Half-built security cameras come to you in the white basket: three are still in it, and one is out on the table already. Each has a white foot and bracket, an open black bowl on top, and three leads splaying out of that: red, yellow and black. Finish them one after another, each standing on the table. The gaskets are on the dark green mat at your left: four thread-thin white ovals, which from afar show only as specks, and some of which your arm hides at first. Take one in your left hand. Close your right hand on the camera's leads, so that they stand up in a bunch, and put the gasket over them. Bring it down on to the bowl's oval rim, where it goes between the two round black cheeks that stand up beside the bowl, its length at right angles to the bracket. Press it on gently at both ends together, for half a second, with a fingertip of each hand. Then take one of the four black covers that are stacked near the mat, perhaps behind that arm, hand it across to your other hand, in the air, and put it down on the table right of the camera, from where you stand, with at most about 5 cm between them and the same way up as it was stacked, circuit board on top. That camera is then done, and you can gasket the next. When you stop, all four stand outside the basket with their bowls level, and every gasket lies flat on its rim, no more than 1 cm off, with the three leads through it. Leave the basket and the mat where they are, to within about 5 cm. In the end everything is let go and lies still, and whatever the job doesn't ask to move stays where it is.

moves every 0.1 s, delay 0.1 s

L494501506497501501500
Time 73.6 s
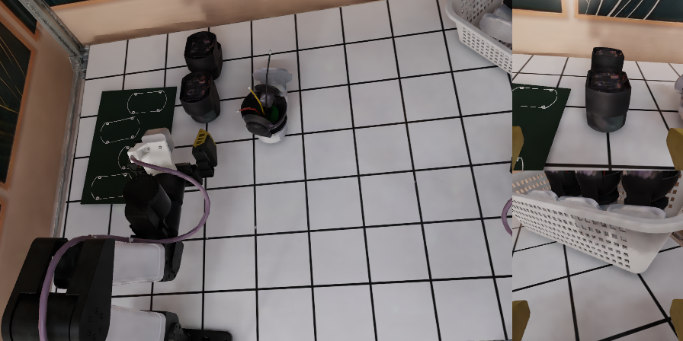C564 R585696338521529594597509476093 L421690352499519598600494503093

L489501513494503502500
L480500524490505503486
L476496532489509505486
L484496527490510504492
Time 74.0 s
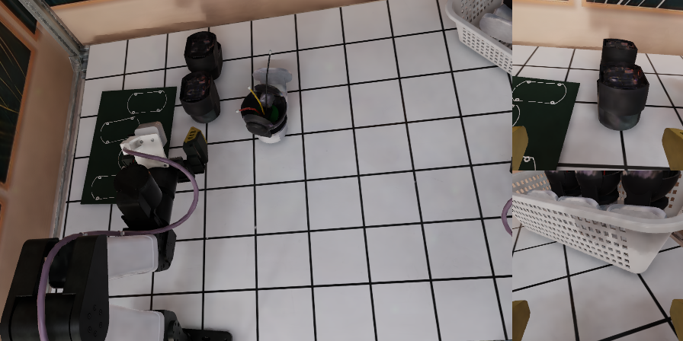C564 R585696338521529594597509476093 L415691356498526597600494504084

L487502525487512505487
L487510524484514505487
L484511525484513505493
L480513526483513506488
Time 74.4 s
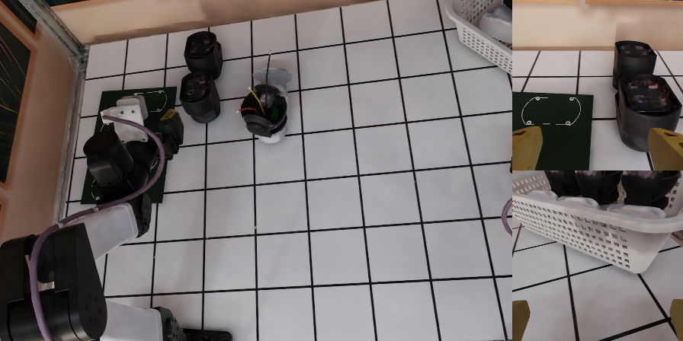C564 R585696338521529594597509476093 L407689365502535594600498498068

L482516525482514506488
L484516522483513505493
L482517522483513505487
L482519521482514505488
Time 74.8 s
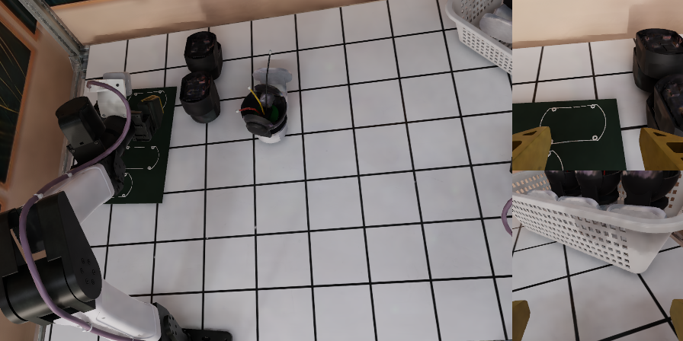C564 R585696338521529594597509476093 L398692375508548587599502490053

L483518520483513505493
L482519518483513505488
L484520515483513505488
L484520515484512504494
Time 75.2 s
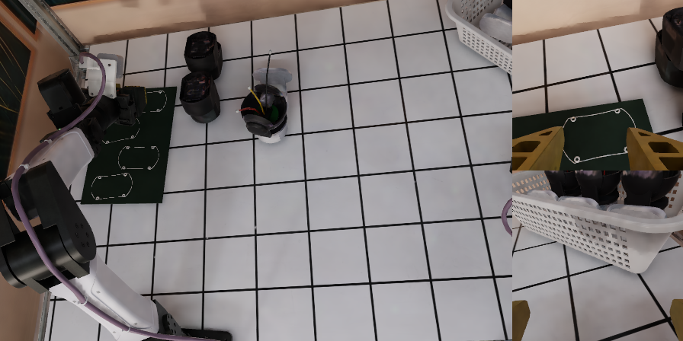C564 R585696338521529594597509476093 L390695384512561579598506481036

L491516506488509502500
L494514502489508501492
L495512502490508501492
L493509507492508501495
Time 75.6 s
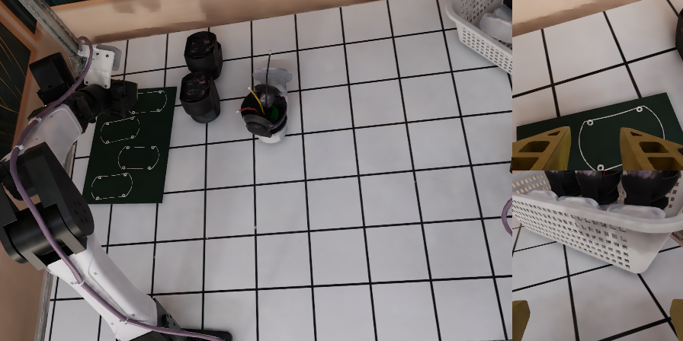C564 R585696338521529594597509476093 L386699388514570570596507474028

L492509505493507501500
L494509502493506500500
L496508501493505500500
L496507502494505500500
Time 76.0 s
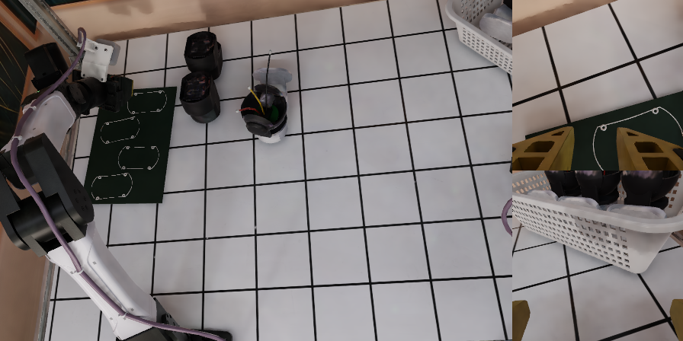C564 R585696338521529594597509476093 L383701391515574566595508469026

L496507502495505500500
L494508503495504500500
L495508501495504499500
L497506499496503499500
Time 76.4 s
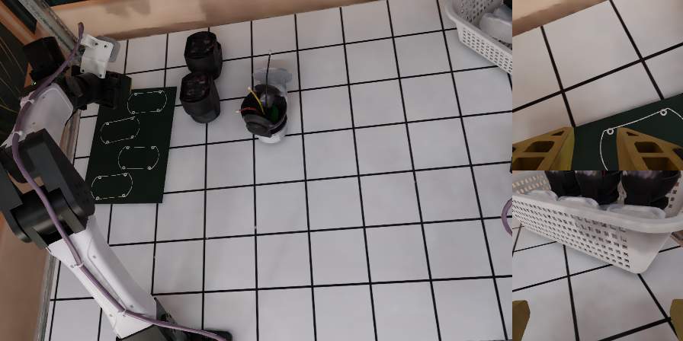C564 R585696338521529594597509476093 L381702393516576563594508466026

L499504497497502499500
L500503497498502499500
L499503498498502499500
L499503498498502499500
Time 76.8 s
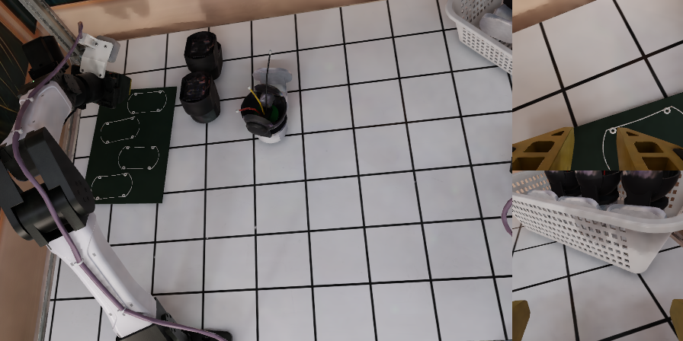C564 R585696338521529594597509476093 L381702393516577562594508466026

L499502499
hold
hold
L502500500
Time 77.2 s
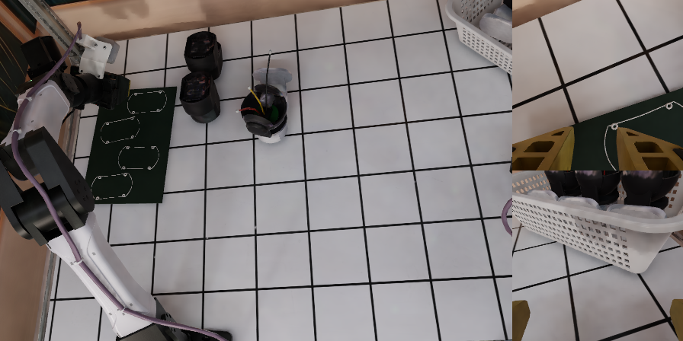C564 R585696338521529594597509476093 L380703392517578560593507465026

hold
hold
hold
hold
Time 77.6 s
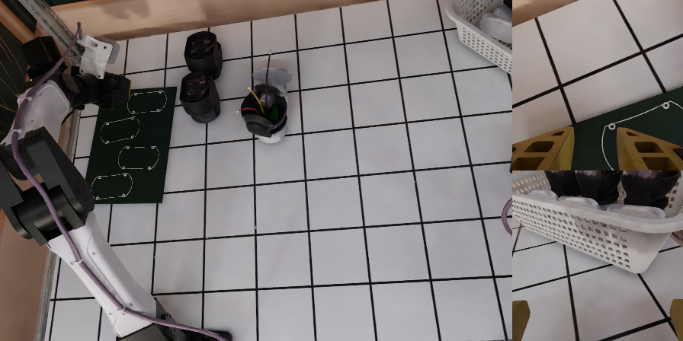C564 R585696338521529594597509476093 L381703392518578560593506464026

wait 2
L500506498499500499500
L500512497497499499500
L500518495496499498500
L500521494495499498500
L501520494496499498500
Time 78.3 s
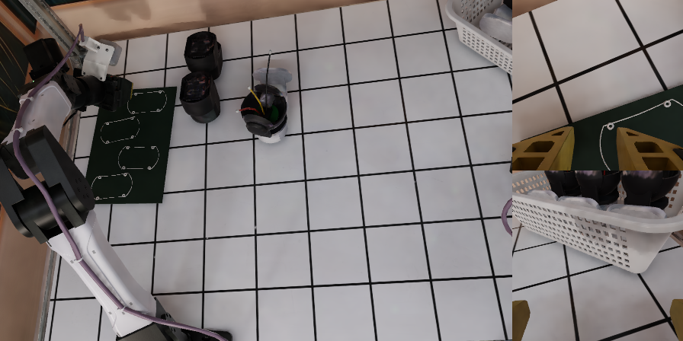C564 R585696338521529594597509476093 L381706392519579559593505464026

L501519494496499498500
L501517494496499498500
L501516494496499498500
L501516494496499498500
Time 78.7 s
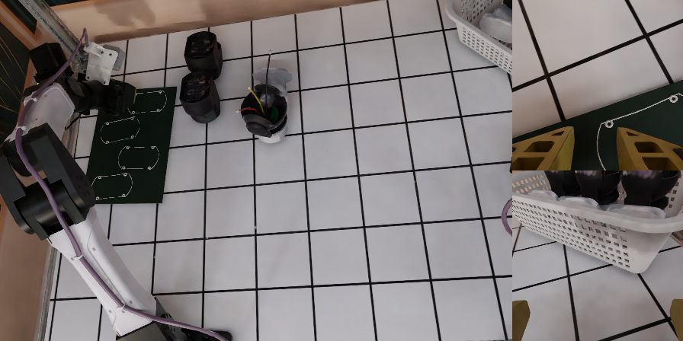C564 R585696338521529594597509476093 L381710392520580556593503464026

L501513494497499499500
L501512494497499499500
L502513494497499499500
L501513494497499499500
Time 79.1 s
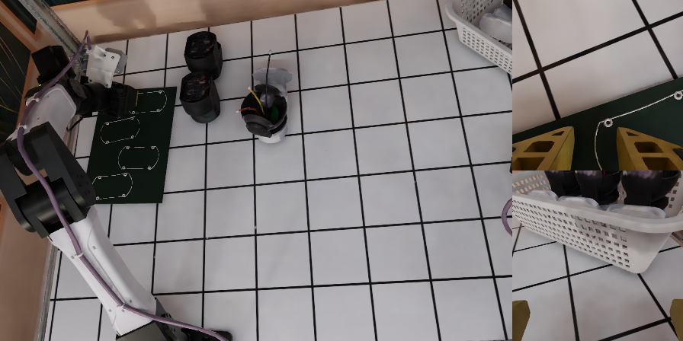C564 R585696338521529594597509476093 L381712391520581555593501464026

L501512494497499499500
L501510495
L501508495
L501507495
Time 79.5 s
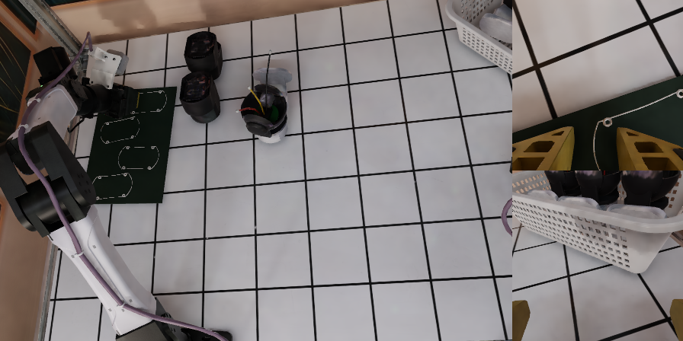C564 R585696338521529594597509476093 L381714391521581555593501464026

L501507495
L501507495
L501507495
L501505496
L500503498
L500503498
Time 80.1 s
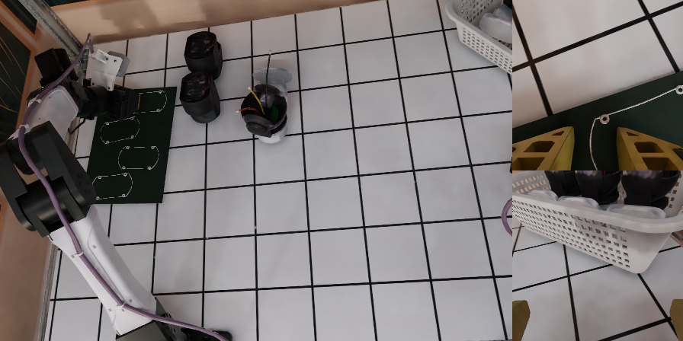C564 R585696338521529594597509476093 L382715390521582554593500464025

L500503498
L500503498
L500503498
L500503498
L500503498
L500503498
L500503498
L500503498
L500503498499500500475
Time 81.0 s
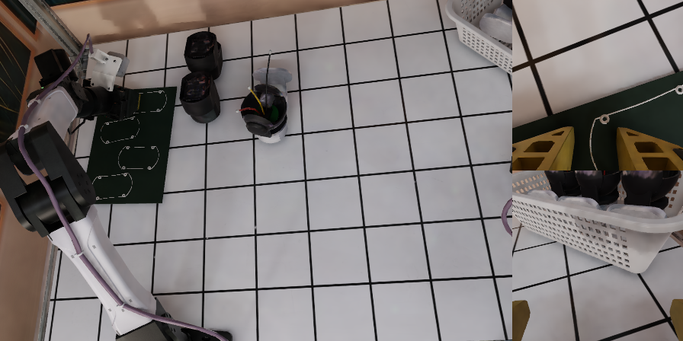C564 R585696338521529594597509476093 L382715390521581554593500464025

L500503498499500500475
L499497499500499501491
L499490500501499502500
L498480501503499503500
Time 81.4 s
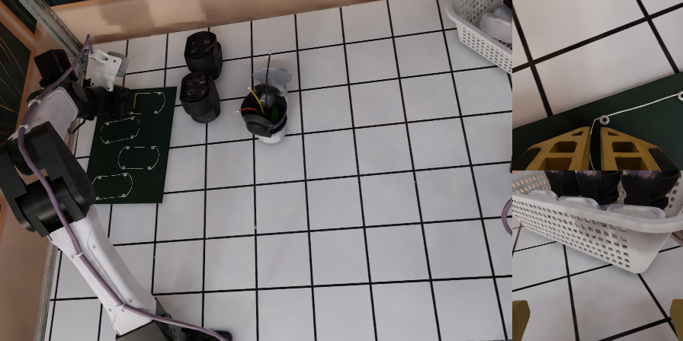C564 R585696338521529594597509476093 L382714390522581555593500464004

L497470503505499503500
L497458504507499504497
L496445506510499505497
L497446507510500505497
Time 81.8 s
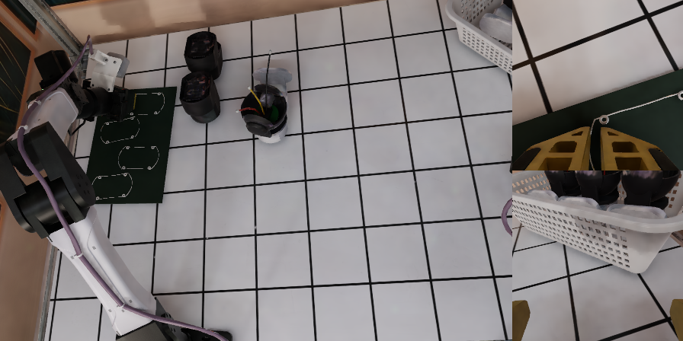C564 R585696338521529594597509476093 L382714390521581555593501464004

L497451508509500504497
L498461507507500503497
L498469506506500502497
L498469506506500502497
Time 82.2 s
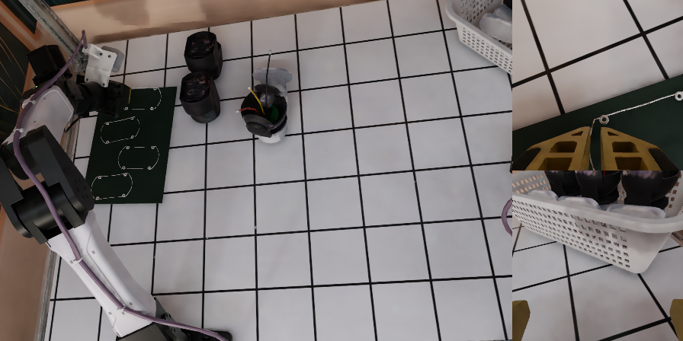C564 R585696338521529594597509476093 L381708390519579558593504464004

L498469506506500502497
L498470506506500502497
L498475506505500502497
L499483506504500502497
L499492504
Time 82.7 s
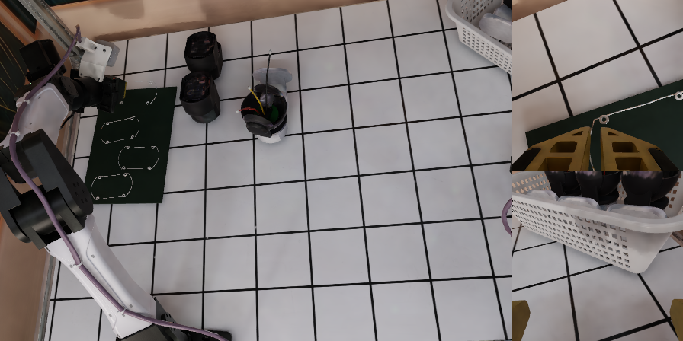C564 R585696338521529594597509476093 L381702391518577561593507465004

L500499502
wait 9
R489498502500496500500
R478497505500492500500
R465494508500487500500
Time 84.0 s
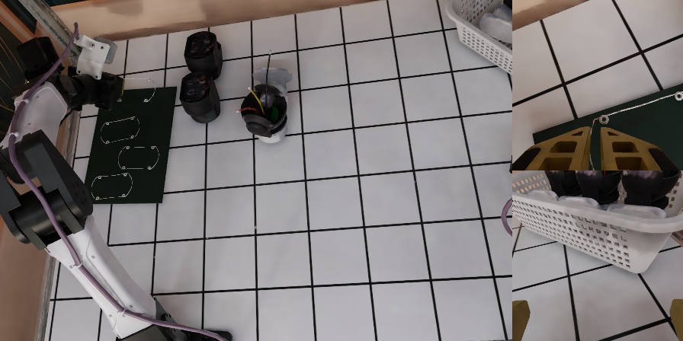C564 R584697338520529594597509477093 L381701391517577561593507465004

R457491510501484499500
R460488511502485499500
R459485513503484499500
R457483514503483499500
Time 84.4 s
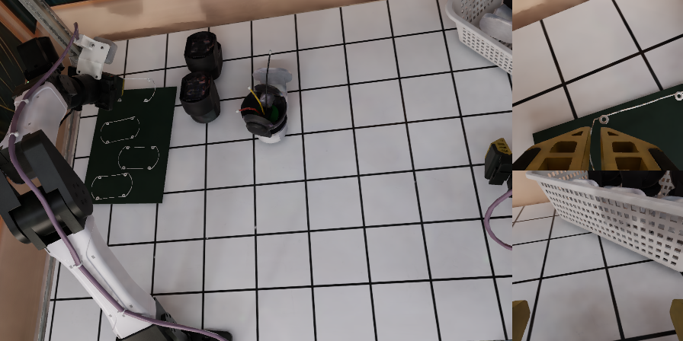C564 R572697339506530595599509491093 L381701391517577561593507465004

R456483514503483499500
R454483513503482499500 L505495499500501499497
R453484513502482499500 L511489497499502499497
R455485512502482499500 L515486496
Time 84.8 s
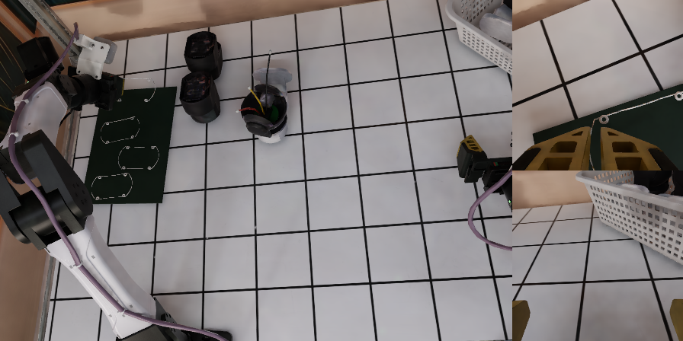C564 R559694343491529595599509507093 L380701391517577561593507465004

R454486512502481499500 L526477492498504499497
R453488511501481499500 L535471487497505498497
R453492510500481498500 L539469485496505498497
R452494510500481498500 L540470482495505498497
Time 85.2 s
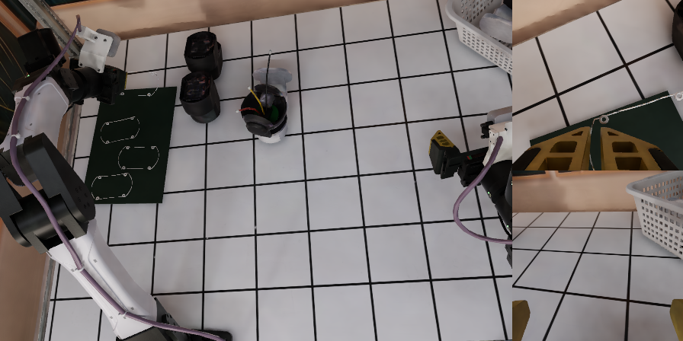C564 R546690346475527593597508524093 L386694391519576562592508462004

R453496509499481498500 L539475480494505497497
R453495509500481498500 L538477479493505497497
R452494509500481498500 L539477479493505497497
R452494508500481498500 L540475479493505498497
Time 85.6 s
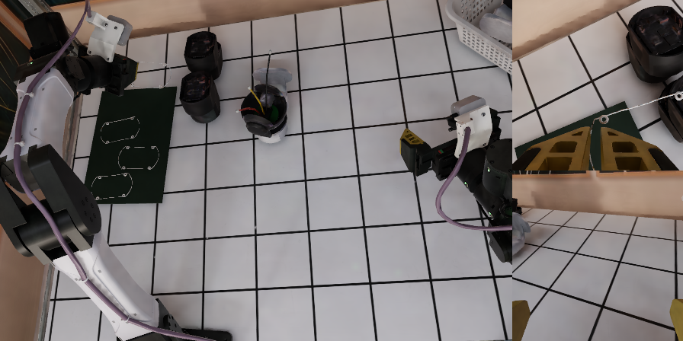C564 R532688349459526587591508540093 L397684389523576561590507457004

R452495508500481498500 L540475478493504498497
R452494507500481499500 L540475478493504498497
R452495507500480499500 L539477477492504498497
R452495506500480498500 L538478477492504498497
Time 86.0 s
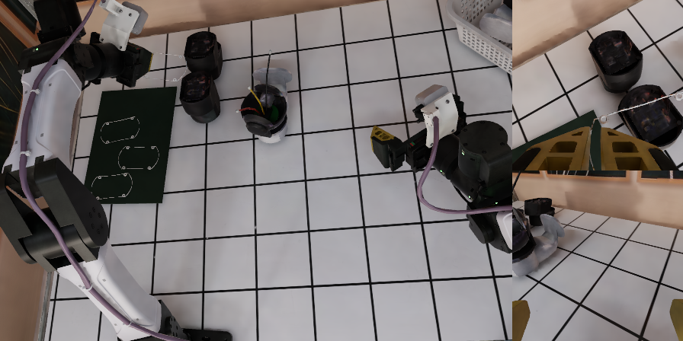C564 R519685352445526580583507555093 L409675386527577558588506452004

R451495506500480498500 L539479476492504499497
R451495505500480498500 L539479475492504499497
R451497505499480498500 L538479475492504499497
R452497504499480498500 L539480475492503499497
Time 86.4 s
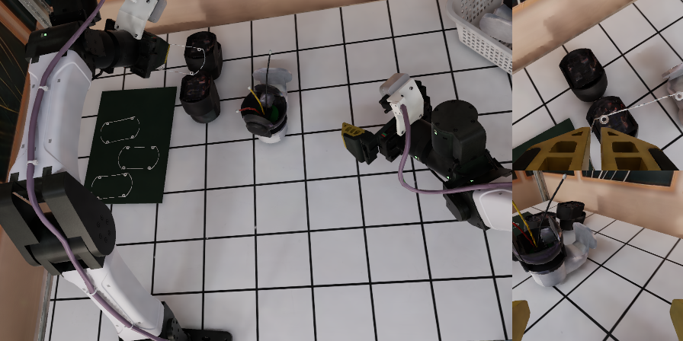C564 R505682355432525569572506569093 L422666384531578555585504447004

R452498503499480498500 L539483474492503499497
R453498502499480498500 L538486473492503499497
R466501499499485498500 L526492477492502500497
R470502499499486498500 L522497478493500500497
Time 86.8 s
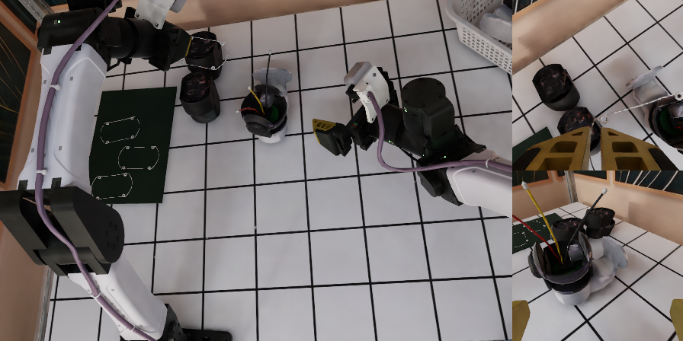C564 R491680357422525557560505580093 L434659380534578552582502443004

R472503499499487498500 L520502479494499501497
R471501501499487499500 L522504479494500501497
R473501499499487499500 L521507479494500500497
R478502497499489499500 L515511482493500500497
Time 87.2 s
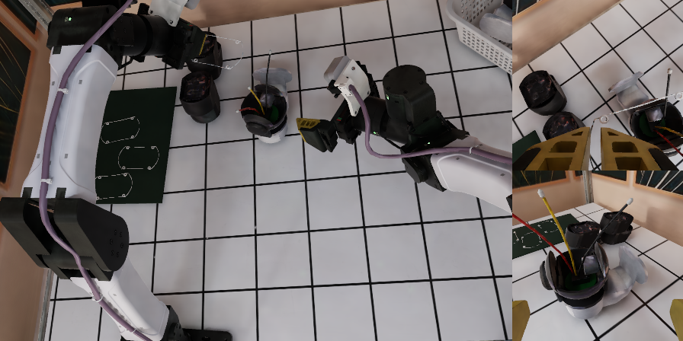C564 R484679359417525549552505585093 L442655377535578552582502442004

R481503498499491499500 L510515484493499501497
R483503497499492499500 L509515486494499501497
R484503498499492499500 L509515485494500501497
R484502498499492499500 L509513487495500501497
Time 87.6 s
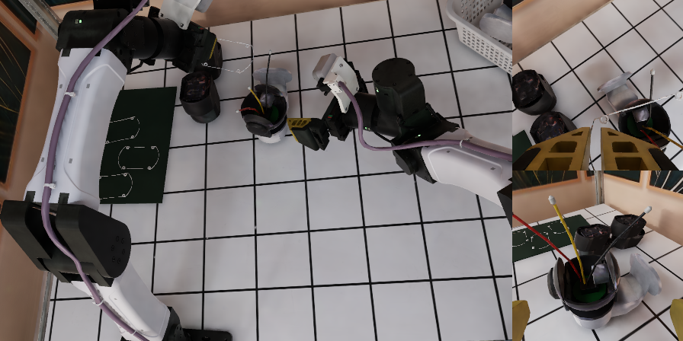C564 R480679359414525544547505588093 L445656375535579550582500443004

R485502498499493499500 L509511489496500501497
R484503498499493499500 L509511489497500501497
R487504497499494499500 L507511490497500501497
R490504497499495499500 L504509492
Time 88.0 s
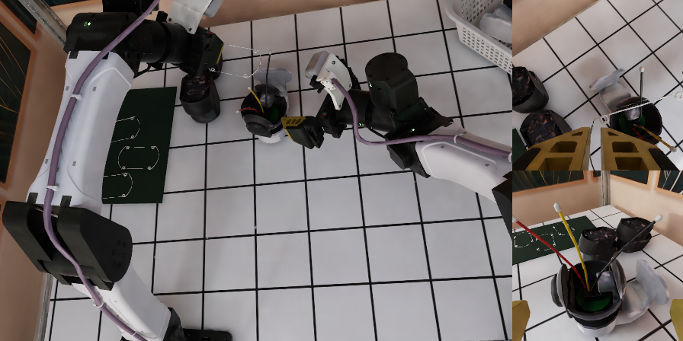C564 R477678359412525541544505590093 L448658373535580548582499442004

R492504497499495499500 L502507495
R493503497500496499500 L501507496
R493503498500496499500 L502507496
R494503498500496499500 L502507496
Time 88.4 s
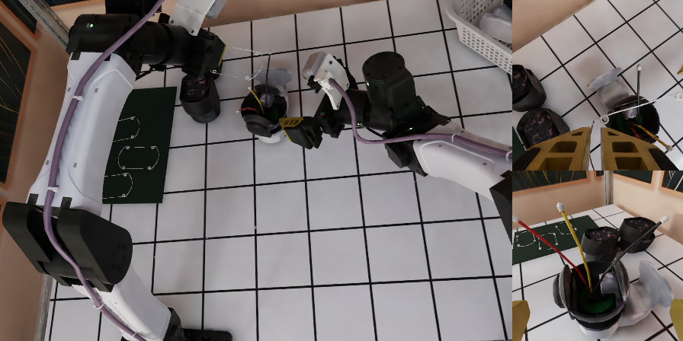C564 R476678359412525540542505591093 L448658372535581548582498443004

R495503498500497499500 L502506496
R496503498 L501504497
R498502498
hold
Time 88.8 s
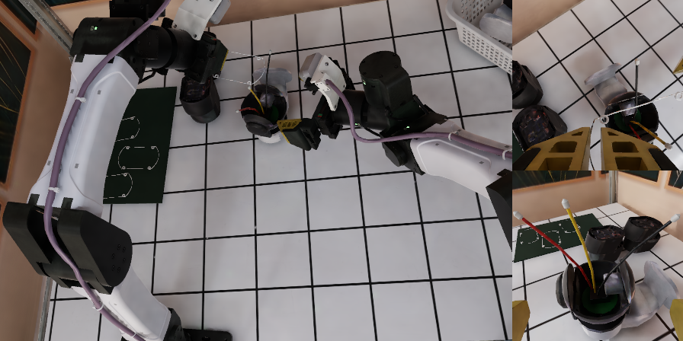C564 R475679358411526537540505592093 L449660371534582546582498443004

hold
hold
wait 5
R489500505501499501500 L501504498
R478502509502497502500 L503507496500501500497
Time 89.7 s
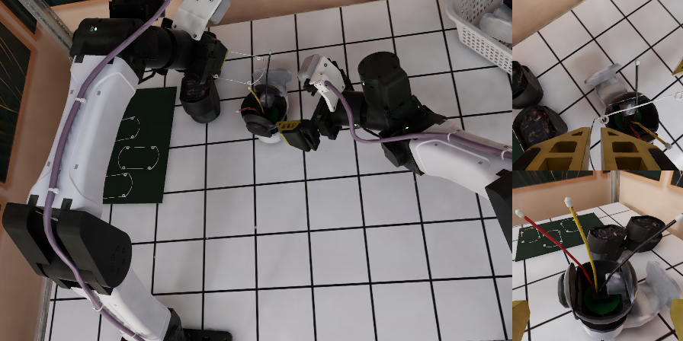C564 R475679358411526537539505592093 L449660371534581547582498443004

R469503511503496502500 L503506497
R469504508502496502500 L502502499
R474501506502497502500 L501498502
R480498505502498502500 L500498501
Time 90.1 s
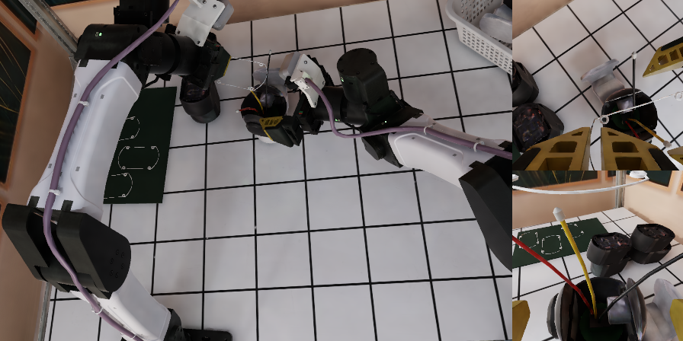C564 R466681362409524534536503593093 L449662370535582546581498442004

R487498504
R490499504501499501500
R491500503
R490500503501499501500
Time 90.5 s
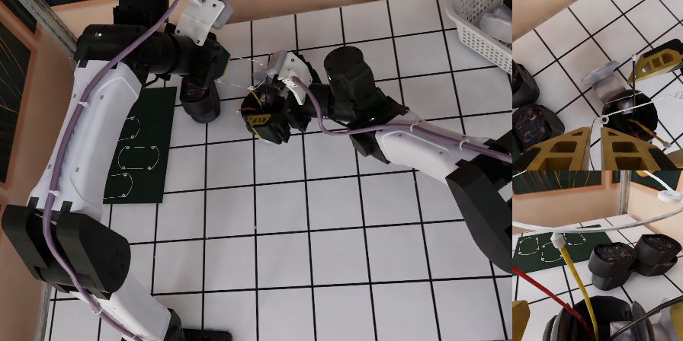C564 R461680363408521533534501594093 L450661370535581546581498442004

R490500501
R490501501501499501500
R490501501
R493501501
